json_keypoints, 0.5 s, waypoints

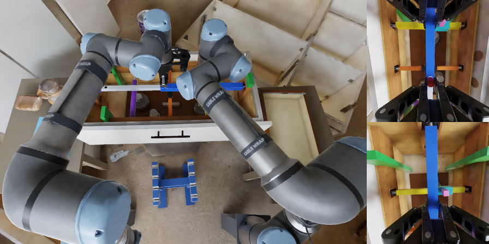R 611 -80 750, -1 0 -100, -100 -7 1, 27. L 600 87 783, -1 0 -100, -100 -6 1, 20. Camera 148 6 1476, 37 -1 -93, 4 -100 2
{"right": {"points": [612.7, -79.5, 869.8, 635.0, -78.2, 749.5, 587.7, -81.5, 750.1]}, "left": {"points": [600.6, 87.0, 903.1, 579.8, 85.4, 783.2, 620.1, 88.0, 783.0]}}

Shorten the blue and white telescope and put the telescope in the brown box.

{"right": {"points": [612.6, -79.6, 869.5, 621.3, -79.3, 749.4, 601.2, -80.7, 749.6]}, "left": {"points": [600.5, 86.9, 916.7, 589.7, 86.0, 796.7, 610.2, 87.4, 796.6]}}
